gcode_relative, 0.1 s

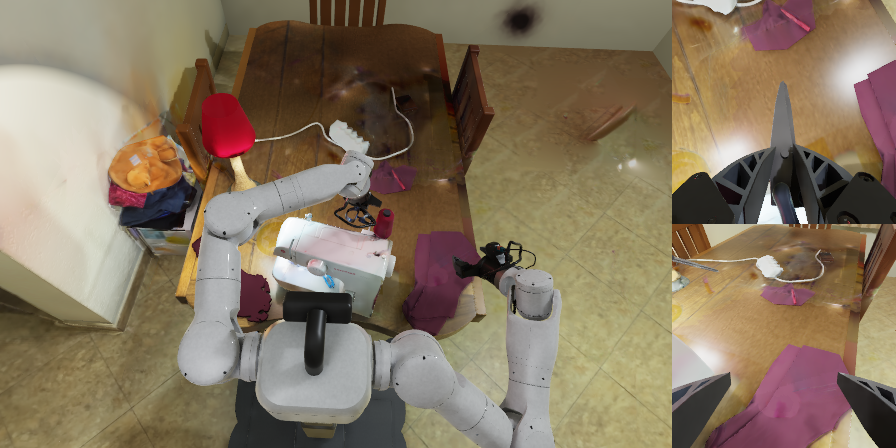R 357 -413 267, 73 31 -61, 38 -92 -2, 89. L 518 -93 267, 32 -14 -94, -40 -92 0, 24. Camera -182 -26 1272, 53 0 -85, 5 -100 3

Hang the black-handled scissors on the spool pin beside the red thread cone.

T2 G91 G1 X0.1 Y0.3 Z-0.5 A0.0 B0.0 C0.0 S0.0
